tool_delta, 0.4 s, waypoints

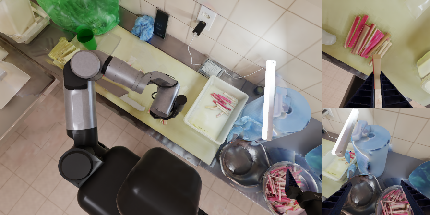R 470 648 -59, 14 58 80, 99 -1 -16, 103. L 15 878 179, 0 100 0, 100 0 8, 13. Camera 962, 0 97 25, 100 0 0

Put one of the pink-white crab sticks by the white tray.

L452527503500500467498
